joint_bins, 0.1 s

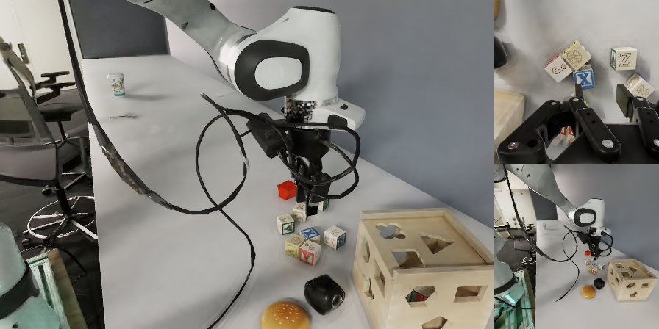R joints -16 7 -4 -125 1 134 3, 520 -188 94, 2 0 -100, 37 93 0, 43. Camera 110 -574 458, 52 73 -45, 81 -59 -4

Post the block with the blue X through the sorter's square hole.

128 129 128 128 128 128 126 122
